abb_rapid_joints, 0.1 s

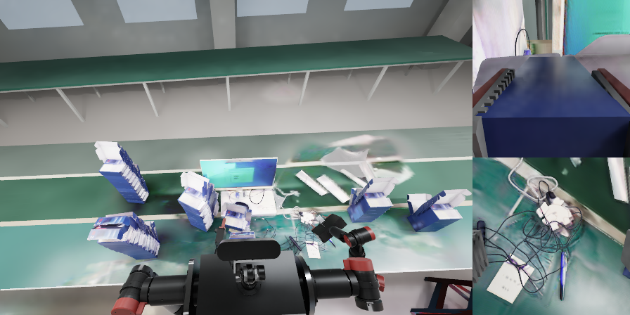R joints 112 -58 -74 -139 41 124 -19, 316 -411 325, 59 -1 -81, 46 -81 35, 70. L joints -67 -115 97 -69 -160 38 101, 423 118 124, 98 -19 -2, 2 -1 100, 38. Camera -94 25 1356, 66 0 -75, -3 -100 -3
T_ROB_R: MoveAbsJ [111.6,-58.3,-73.9,-139.2,41.0,124.3,-18.9], vmax, fine, tool0;
T_ROB_R: g_MoveTo 70.0;
T_ROB_L: MoveAbsJ [-66.7,-115.4,97.3,-68.7,-159.9,37.9,101.3], vmax, fine, tool0;
T_ROB_L: g_MoveTo 38.4;

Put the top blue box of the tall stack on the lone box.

T_ROB_L: MoveAbsJ [-67.2,-118.0,92.6,-67.4,-152.7,38.7,97.5], vmax, fine, tool0;
T_ROB_L: g_MoveTo 31.5;
